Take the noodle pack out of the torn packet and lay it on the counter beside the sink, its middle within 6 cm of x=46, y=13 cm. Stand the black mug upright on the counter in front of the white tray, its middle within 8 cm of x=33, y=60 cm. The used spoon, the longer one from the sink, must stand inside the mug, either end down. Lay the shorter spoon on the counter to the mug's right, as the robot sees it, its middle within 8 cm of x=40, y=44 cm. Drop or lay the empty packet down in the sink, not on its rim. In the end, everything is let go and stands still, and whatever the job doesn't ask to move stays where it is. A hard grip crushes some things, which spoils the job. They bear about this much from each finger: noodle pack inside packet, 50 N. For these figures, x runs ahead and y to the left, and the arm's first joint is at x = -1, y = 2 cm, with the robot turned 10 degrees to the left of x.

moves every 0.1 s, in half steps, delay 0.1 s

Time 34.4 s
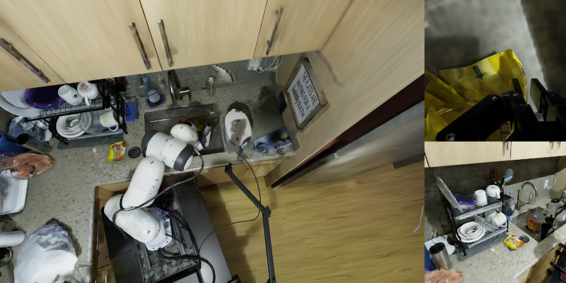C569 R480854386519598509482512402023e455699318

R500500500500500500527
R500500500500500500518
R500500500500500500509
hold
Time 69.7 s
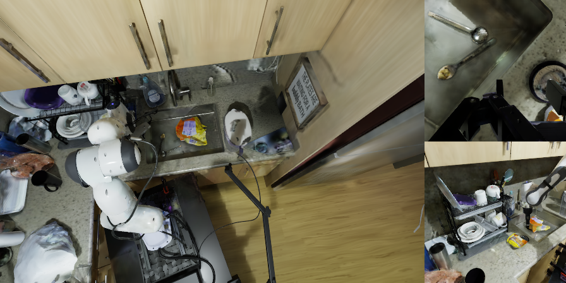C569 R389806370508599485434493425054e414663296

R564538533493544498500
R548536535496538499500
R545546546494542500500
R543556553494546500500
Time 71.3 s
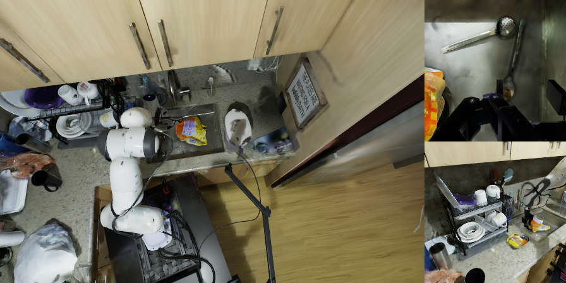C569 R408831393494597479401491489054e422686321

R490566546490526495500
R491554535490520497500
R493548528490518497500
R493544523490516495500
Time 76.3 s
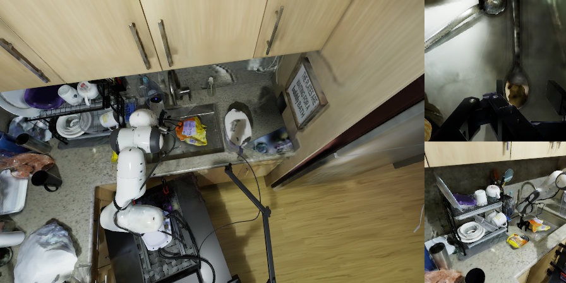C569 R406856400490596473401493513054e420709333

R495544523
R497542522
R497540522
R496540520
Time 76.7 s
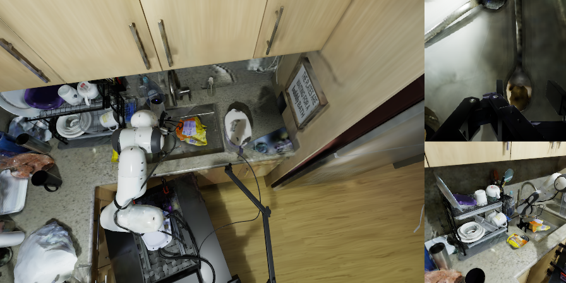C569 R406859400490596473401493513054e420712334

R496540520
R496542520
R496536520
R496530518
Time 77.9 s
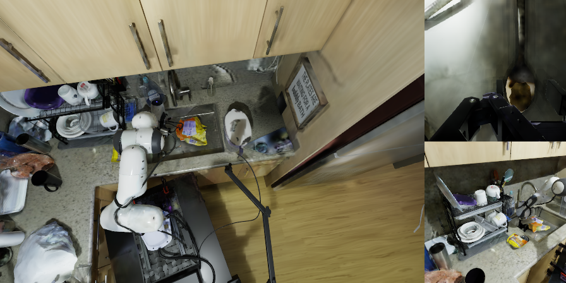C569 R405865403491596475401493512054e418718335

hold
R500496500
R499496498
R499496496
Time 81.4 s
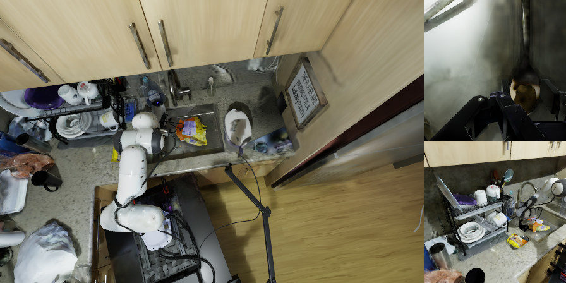C569 R406866402491596474401494512035e418719335

R496504499500500500465
R496504499500500500466
R497504499500500500466
R497504499
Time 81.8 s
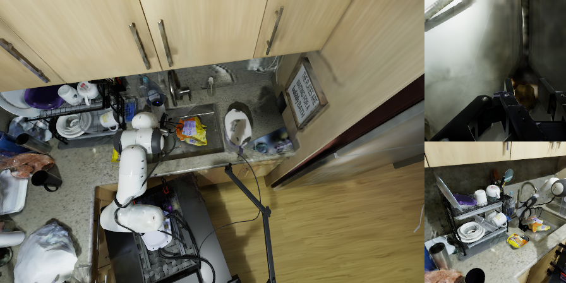C569 R406866402491596474401494512035e418718335

R500504500
R500504500
R500504500
R500504500
R500504500
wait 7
R499478503
R497452505
R500408500
R502364493
R504330482
R505356477
R508352468
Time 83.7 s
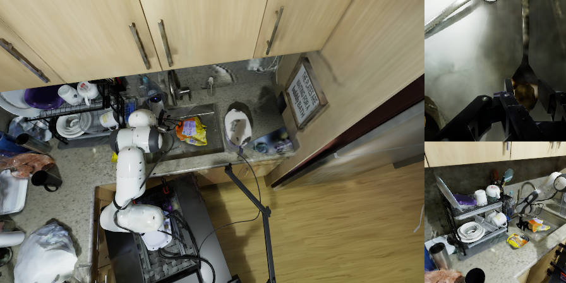C569 R405851403490596475401493512035e418707332

R506350456500496500490
R504338448501494502490
R494330432504488505490
R493366443502490506490
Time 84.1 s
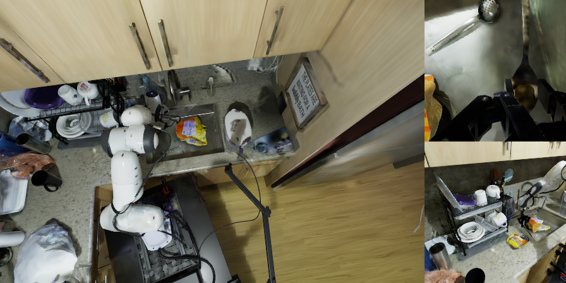C569 R405833399490597476401492510035e418692325

R485370431505486509490
R469378415509476514490
R457376398514468516490
R453388400518466517490
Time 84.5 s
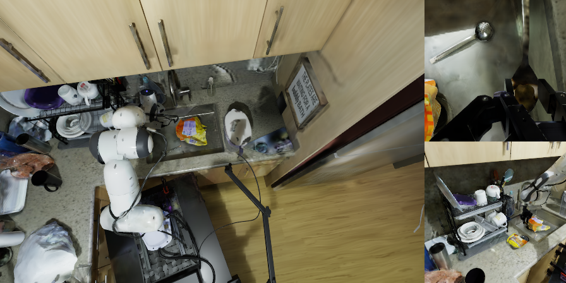C569 R401819392487597477401488502035e417679315

R457400403520468516490
R461414410520468516490
R481436437516478509490
R482440441516478509490
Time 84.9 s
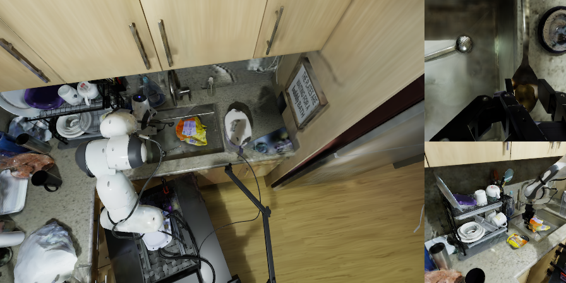C569 R392808378482597482403479486035e417667302

R476440443518476511490
R468434437520472514490
R478444453516480509490
R478440453518478509490
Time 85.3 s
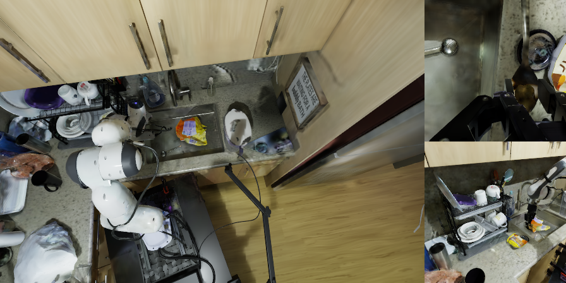C569 R386802368476596485408473473035e415661291

R473436450520476510490
R464432443521472512490
R460428438522470514490
R456426439523470513490
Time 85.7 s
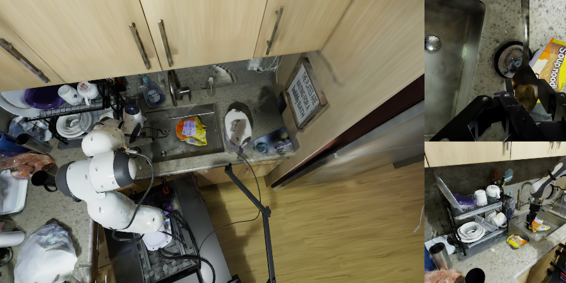C569 R381797361471595488413469462035e413657282

R454426439523470513490
R448426440523468511490
R443426439523468511490
R442428440522468514490
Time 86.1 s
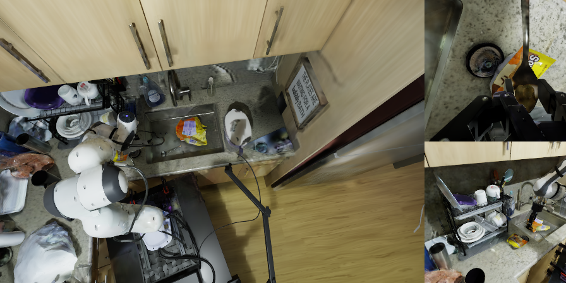C569 R373790352465593492422466447035e411654269

R440426442522468514490
R438426443520466514490
R438428447520468514490
R432428449520468516490
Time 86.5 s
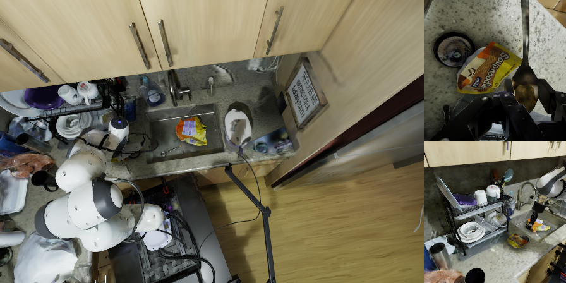C569 R363783344459591494433466434035e410652257

R431430452522468516490
R429430452520468516490
R428430455520468516490
R425430458520468516490
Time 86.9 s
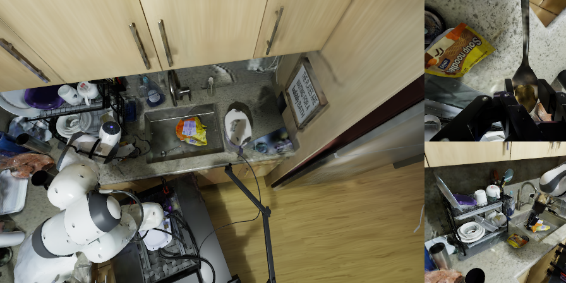C569 R352776337453588494447467422035e411652247

R423432461520468516490
R421432461520466516490
R419434462520466516490
R418432462521466518490
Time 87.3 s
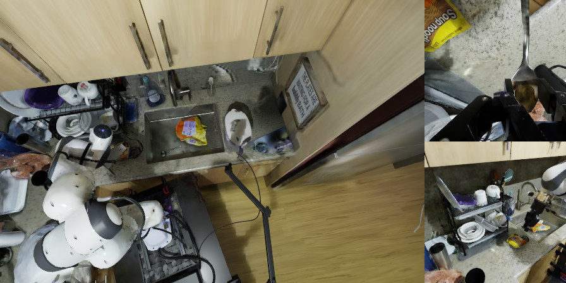C569 R341770331447585494462470413035e414653242

R413430466521468518490
R411428467519468519490
R409428468519468519490
R407428468519466519490
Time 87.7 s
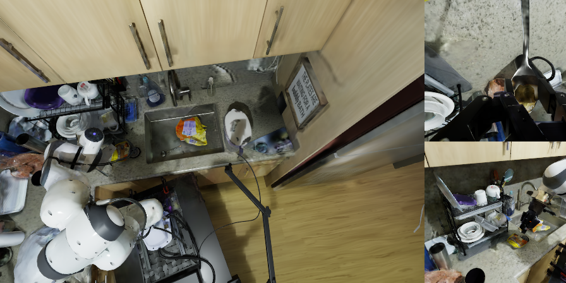C569 R329763325441581492477475406035e416653239

R407430468521466518490
R407430468519466519490
R405430469519466519490
R405432469519466519490
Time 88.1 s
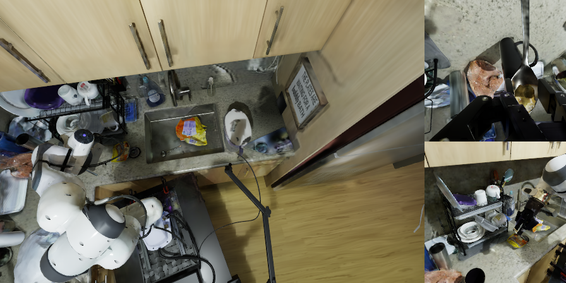C569 R316755319436576489496482402035e417654239

R406434471518466517490
R409440474517468518490
R415444478514472516490
R425450483513476514490
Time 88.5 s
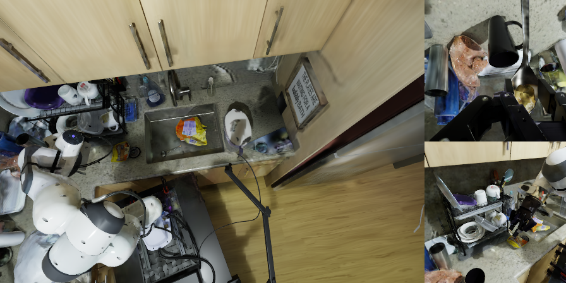C569 R305749314432572485511490401035e417653240

R439458489510480511490
R448462490510482509490
R453464493510484509490
R456466494507486508490
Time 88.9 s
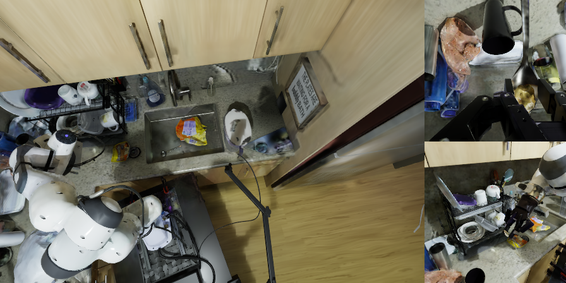C569 R299746311430570483518494402035e416653242

R459466493507488508490
R462468494507488508490
R467470496506490506490
R467470496506490506490
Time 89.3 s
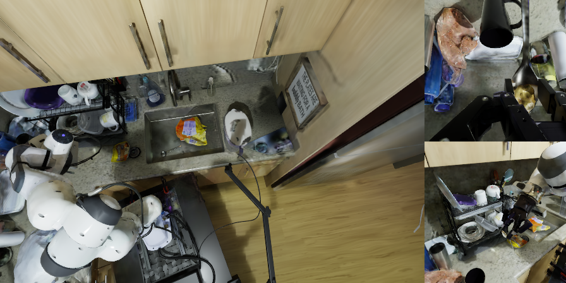C569 R296745310430569482522496403035e415653243

R467470496506490506490
R467470496506490506490
R472472497504492507490
R474474498504494505490
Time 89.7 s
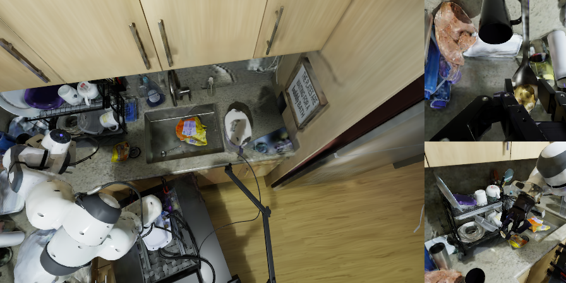C569 R294744310429568481524498403035e415653244

R479476501504494505490
R481476500504494505490
R481476500503494503490
R481476500503496503490
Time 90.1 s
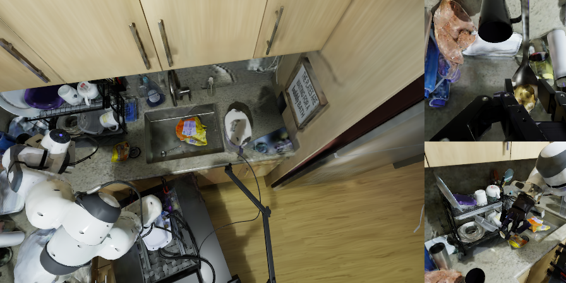C569 R293743310429568481525498403035e414653244

R483480499
R491488499
R498494501
hold
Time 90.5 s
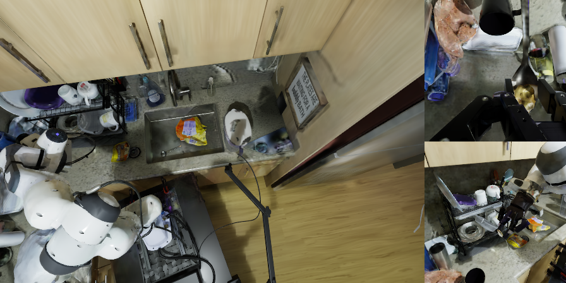C569 R291740309428567480526500404035e414653244

R503502503
R503502503
R503502503
R503502503
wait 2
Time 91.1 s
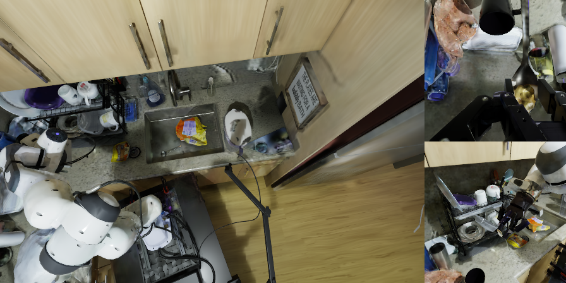C569 R291740310428567480526500403035e414653245

hold
hold
hold
R476502498498500507490
R450504496498500511490
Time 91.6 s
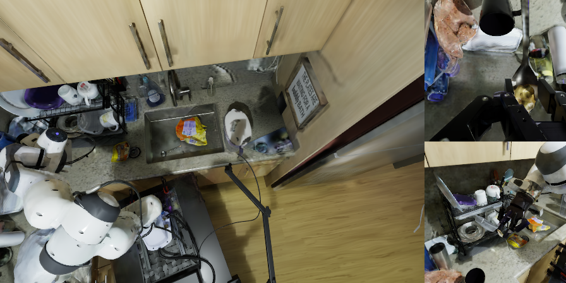C569 R291741310429567480527500404035e414653245

R422506495496500518490
R404510497494502521490
R396512499495502523490
R390516499495502523490
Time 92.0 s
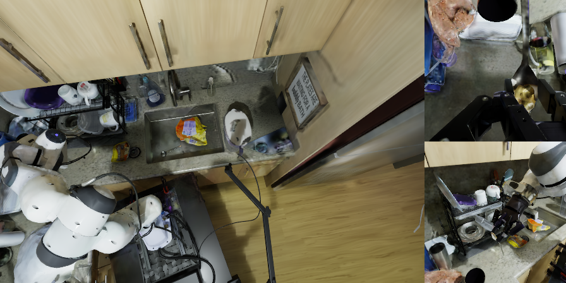C569 R282740308424561478528499404035e410652250

R388516500495502523490
R388516500495504523490
R389522502495504523490
R391528501494504521490
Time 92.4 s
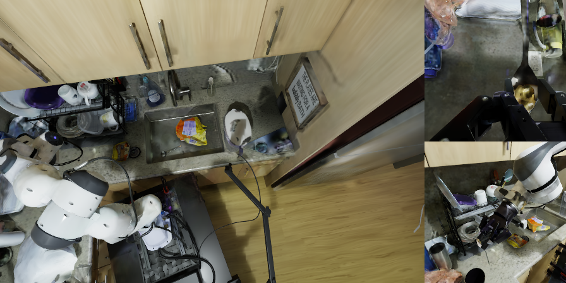C569 R265741307416549475529499404035e401654262

R414528502497504516490
R436548503499506511490
R455566505500506506490
R473584503501506502490
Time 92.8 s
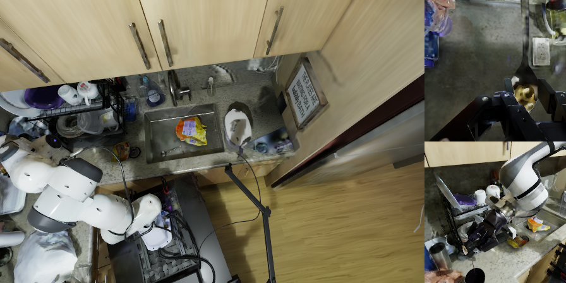C569 R256744307413542473529499404035e395657270

R485596501
R492600503
R496602501
R499600503503504497490
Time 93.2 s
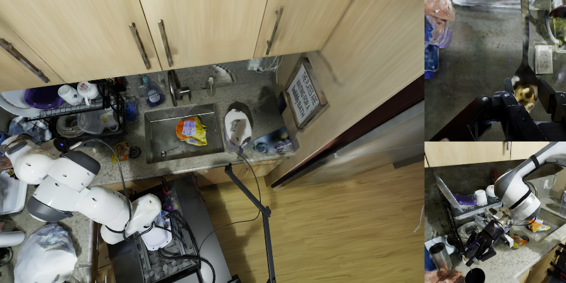C569 R254758307412540473529499404035e389661278

R501602502503504497490
R501598502503504497490
R500590500
R499576496
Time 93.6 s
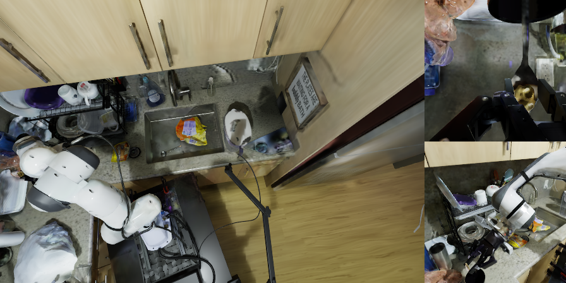C569 R255769308412540474528499404035e385664284

R499564496
R498552494
R498544494
R500538494
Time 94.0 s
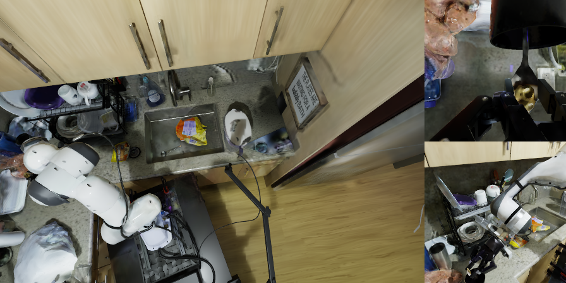C569 R255778308412540474528499404035e382668288

R500536494
R499530492
R501530491
R501530491
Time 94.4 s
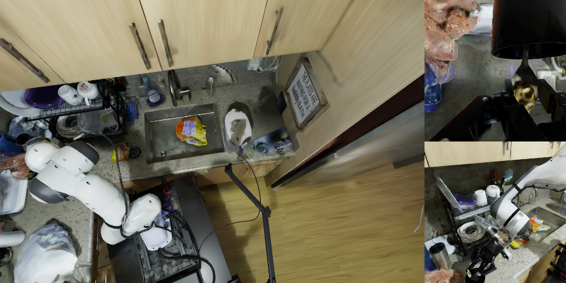C569 R254781308412540474528499404035e380669289

R501532491e478506486
R501528491e480504486
R501524491
R501518491
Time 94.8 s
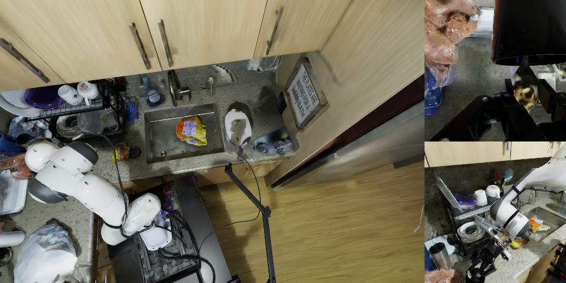C569 R254783308412540474528499404035e379670289

R503514490
R504514492
R503512490
R504510492
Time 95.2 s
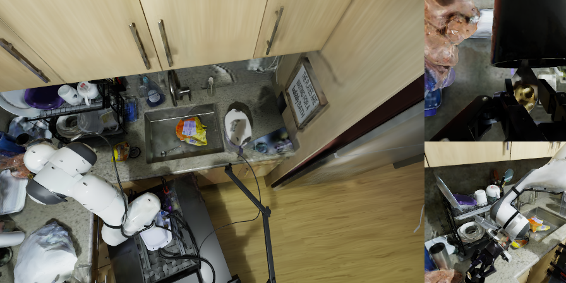C569 R254783308412540475527499404035e378670289

R505508496
R506506500
R507504502
R506502500
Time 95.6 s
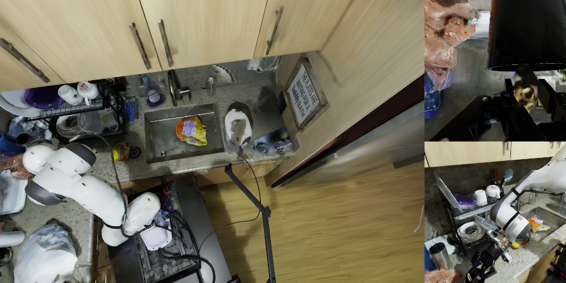C569 R254784307412541475527500404035e377670288

R504500501
hold
hold
hold
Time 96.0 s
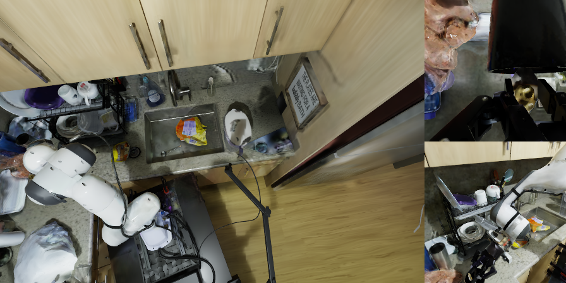C569 R255785307412541475527500404035e378670288

hold
R501496497
R501496497
R501496497
R501496497
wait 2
R503498501500500500520
R501500502500500500520
R501500502500502500520
R501500502500502500513
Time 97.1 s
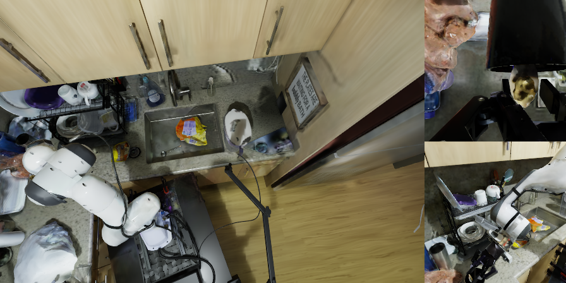C569 R255784307412542476527500404050e378670288

hold
hold
hold
hold
